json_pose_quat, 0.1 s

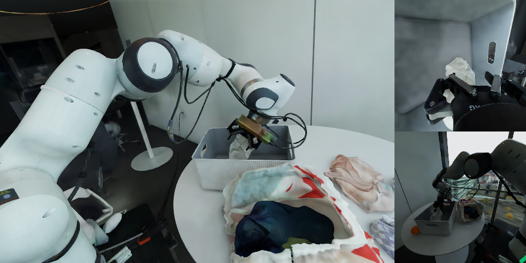R 631 244 125, -34 51 -79, -43 66 61, 87. Camera 188 -392 556, 36 85 -40, 87 -46 -20
{"arm": {"position": [0.631, 0.244, 0.125], "rotation": [0.095, 0.270, -0.907, -0.308], "gripper": 0.087}}

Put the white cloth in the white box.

{"arm": {"position": [0.633, 0.245, 0.124], "rotation": [0.094, 0.271, -0.906, -0.310], "gripper": 0.088}}
